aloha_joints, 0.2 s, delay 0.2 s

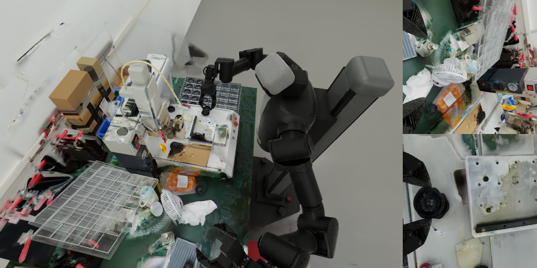R joints -38 -56 43 -128 13 62 86, 392 -209 190, 3 28 -96, 100 -9 0, 52. L joints 35 39 80 -119 15 49 -91, 270 557 366, 71 -40 -58, -49 -87 -1, 92. Camera 259 670 1201, 11 -55 -83, -98 -19 0
[0.602, 0.673, 1.391, -2.080, 0.259, 0.859, -1.582, 1.00, -0.661, -0.976, 0.751, -2.231, 0.234, 1.086, 1.508, 0.56]

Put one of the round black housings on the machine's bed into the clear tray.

[0.602, 0.673, 1.391, -2.080, 0.259, 0.859, -1.582, 1.00, -0.522, -1.240, 0.602, -2.031, 0.027, 0.403, 1.456, 0.43]
